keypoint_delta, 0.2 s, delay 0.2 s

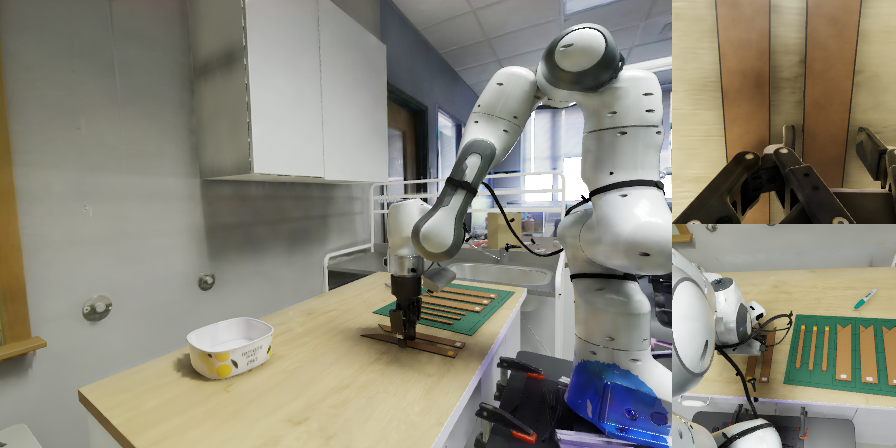R 163 350 788, 0 100 -1, -59 -1 -81, 47. Camera 362, 0 7 100, 100 4 0

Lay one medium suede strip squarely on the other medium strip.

R498500503503500504497500497
